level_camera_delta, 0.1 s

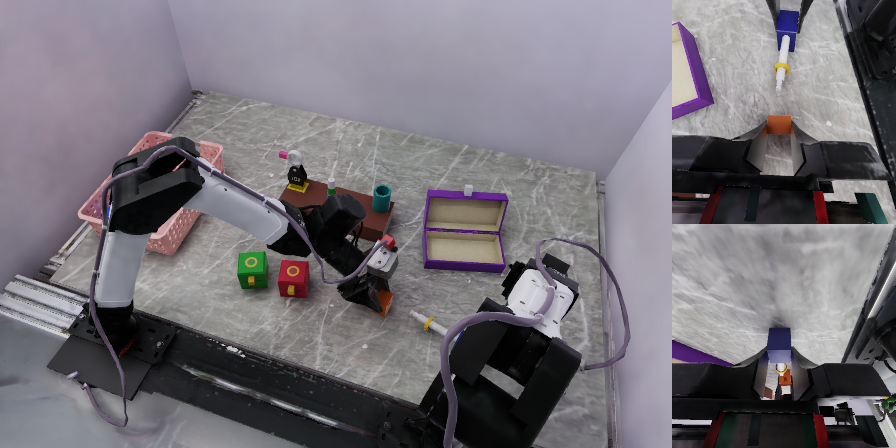R 243 761 324, -1 100 1, -57 0 -82, 34. L 86 764 422, 76 50 -41, -48 1 -88, 34. Camera 799, 0 78 62, 100 1 0

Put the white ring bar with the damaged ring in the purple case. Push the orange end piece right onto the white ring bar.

R500500500500500500466 L515502488499509502466
